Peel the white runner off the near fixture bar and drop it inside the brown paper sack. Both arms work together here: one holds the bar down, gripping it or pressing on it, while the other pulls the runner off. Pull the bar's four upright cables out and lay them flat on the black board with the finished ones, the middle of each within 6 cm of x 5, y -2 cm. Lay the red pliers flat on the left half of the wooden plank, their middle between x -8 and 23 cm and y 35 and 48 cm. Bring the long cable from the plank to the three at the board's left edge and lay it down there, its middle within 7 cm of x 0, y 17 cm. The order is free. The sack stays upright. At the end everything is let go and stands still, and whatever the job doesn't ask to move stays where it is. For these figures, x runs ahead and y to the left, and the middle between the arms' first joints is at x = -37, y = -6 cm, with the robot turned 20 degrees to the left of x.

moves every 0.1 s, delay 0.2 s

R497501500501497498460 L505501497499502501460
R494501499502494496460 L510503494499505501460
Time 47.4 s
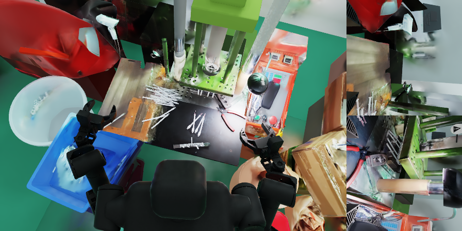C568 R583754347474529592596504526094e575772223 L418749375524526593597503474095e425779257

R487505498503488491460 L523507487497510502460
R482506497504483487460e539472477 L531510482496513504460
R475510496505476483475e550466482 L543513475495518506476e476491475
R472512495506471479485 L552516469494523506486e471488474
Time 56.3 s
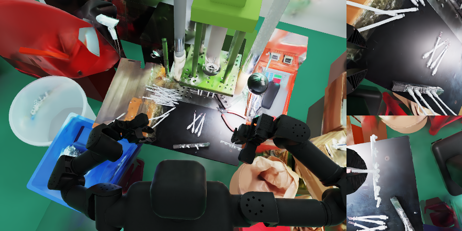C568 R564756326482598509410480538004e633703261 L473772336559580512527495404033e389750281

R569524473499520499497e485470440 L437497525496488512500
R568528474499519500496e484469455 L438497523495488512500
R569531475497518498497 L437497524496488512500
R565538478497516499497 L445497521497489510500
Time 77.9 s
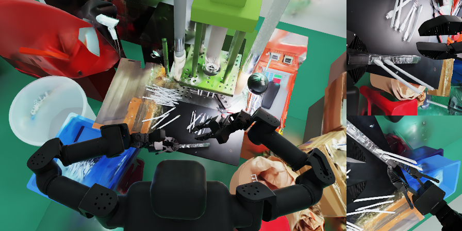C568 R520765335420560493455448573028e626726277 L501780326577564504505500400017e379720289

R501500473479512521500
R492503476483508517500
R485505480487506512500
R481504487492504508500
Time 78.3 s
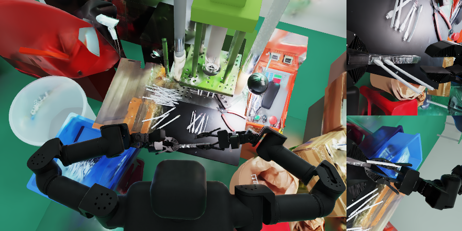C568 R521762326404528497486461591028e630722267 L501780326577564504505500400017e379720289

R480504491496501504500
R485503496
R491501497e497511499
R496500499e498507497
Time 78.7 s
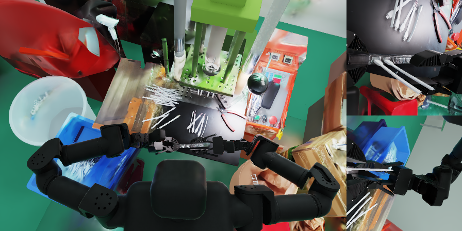C568 R514764322402517500495469595028e629726266 L501780326577564504505500400017e379720289

R498499499
hold
hold
hold
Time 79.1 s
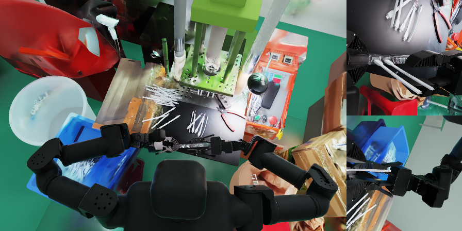C568 R512764321401517500495470595028e629728265 L501780326577564504505500400017e379720289

R499500499500500500472
R500500499500500500472
R500500499500500500481
hold
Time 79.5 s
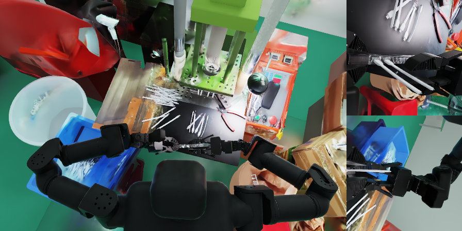C568 R512764321401517500495470595011e629728265 L501780326577564504505500400017e379720289

hold
R500499500
R501494498
R501490497
R501484500502498496499
R500479503505497492499
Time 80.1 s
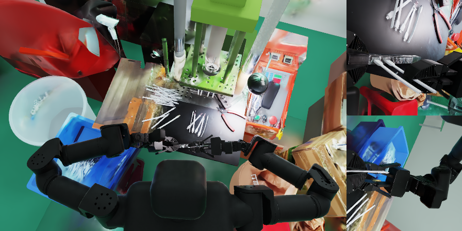C568 R512763321401517500495470595001e629727265 L500780326577564505506500400017e379720289

R501479512511495485499
R503485517515493479499
R505493524519492475499
R505501526520491473499
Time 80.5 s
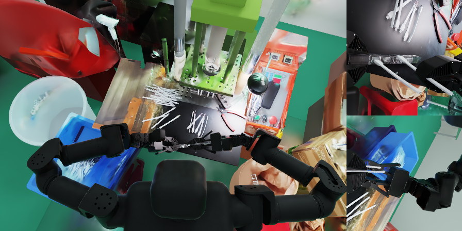C568 R513757323406535497484464592001e630721267 L500780326577564504506500400017e379720289

R505508526520490473499
R506512525520490472499
R506515523520491472499
R505515521519490473499e475515536
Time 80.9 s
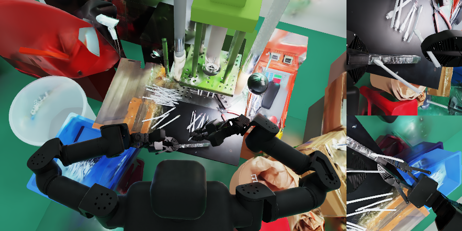C568 R517760332426567499458454578001e627724276 L500780326577564504505500400017e379720289

R504517519518490473499e474513535
R504519520517491474499
R504521515514492478499
R503522510510494483499
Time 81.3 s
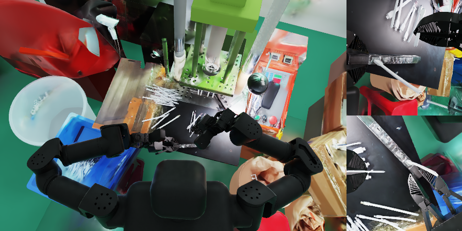C568 R521768343465592516427462556001e617730292 L501780326577564504505500400017e379720289

R502521505506496489499
R500520501503498494499
R500515500501499496499
R500511498e500494503
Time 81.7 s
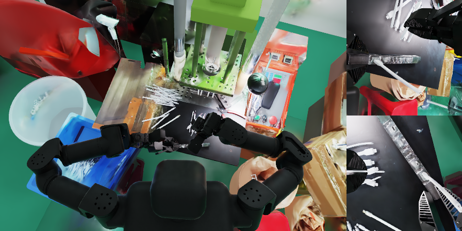C568 R522776348484595527416472546001e612732299 L501780326577564504505500400017e379720289

R500505498e502492502
R502501500
hold
hold
